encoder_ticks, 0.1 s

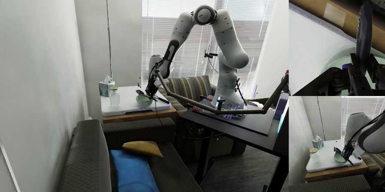R joints 41 27 -14 -136 8 167 26, 484 205 93, 13 -4 -99, 10 100 -2, 17. Camera -276 1161 584, 61 -70 -36, -75 -66 1
2513,2351,1887,503,2140,3943,2340,17

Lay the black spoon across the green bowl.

2495,2383,1903,528,2153,3981,2336,0
